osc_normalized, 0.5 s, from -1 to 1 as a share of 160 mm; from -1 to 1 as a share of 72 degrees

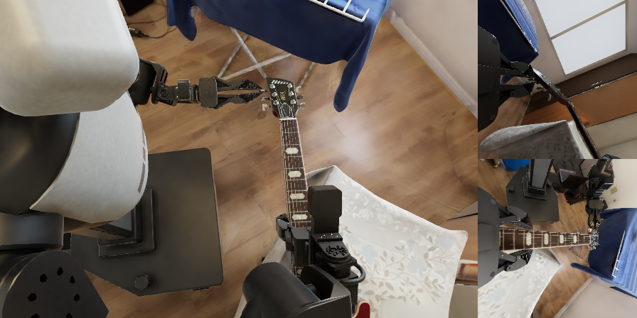R 384 -139 28, 4 50 -86, 100 -8 0, 51. L 352 228 -57, 100 -9 2, -7 -91 -41, 6. Camera 241 -220 749, 4 30 -95, 99 -13 0

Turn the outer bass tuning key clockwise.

[-0.009, 0.006, 0.000, 0.001, 0.002, 0.003, 0.77, 0.001, -0.008, -0.002, 0.822, -0.069, 0.002, 1.00]
